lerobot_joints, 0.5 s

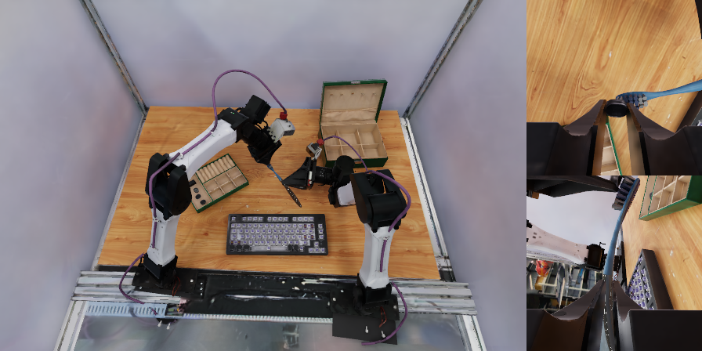R joints 14 123 51 76 -73 78, 332 -41 120, 4 100 2, 27 1 -96, 9. L joints -30 119 111 -55 19 26, 399 29 141, 20 -50 -84, -88 -47 7, 19. Camera -146 -47 954, 50 9 -86, 13 -99 -3
{"right_j1.pos": 14.4, "right_j2.pos": 122.7, "right_j3.pos": 51.1, "right_j4.pos": 75.7, "right_j5.pos": -73.1, "right_j6.pos": 78.0, "right_grip.pos": 10, "left_j1.pos": -30.3, "left_j2.pos": 119.1, "left_j3.pos": 111.1, "left_j4.pos": -54.5, "left_j5.pos": 19.5, "left_j6.pos": 25.9, "left_grip.pos": 22}

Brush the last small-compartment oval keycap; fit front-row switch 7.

{"right_j1.pos": 14.4, "right_j2.pos": 122.5, "right_j3.pos": 51.0, "right_j4.pos": 76.4, "right_j5.pos": -72.8, "right_j6.pos": 78.0, "right_grip.pos": 0, "left_j1.pos": -30.5, "left_j2.pos": 119.1, "left_j3.pos": 111.4, "left_j4.pos": -55.3, "left_j5.pos": 20.4, "left_j6.pos": 1.5, "left_grip.pos": 0}
